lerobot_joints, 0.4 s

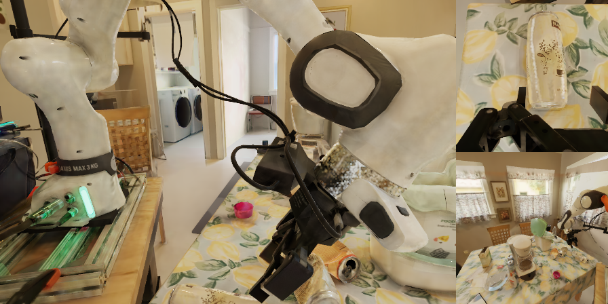R joints -20 36 -22 -108 3 109 -18, 340 -327 111, -51 24 -82, 42 91 1, 71. Camera 260 -633 383, 12 96 -27, 99 -14 -4
{"j1.pos": -20.0, "j2.pos": 36.0, "j3.pos": -21.5, "j4.pos": -107.6, "j5.pos": 3.5, "j6.pos": 108.8, "j7.pos": -17.7, "grip.pos": 80}

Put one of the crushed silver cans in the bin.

{"j1.pos": -20.0, "j2.pos": 37.1, "j3.pos": -21.5, "j4.pos": -106.1, "j5.pos": 3.5, "j6.pos": 108.0, "j7.pos": -17.5, "grip.pos": 80}
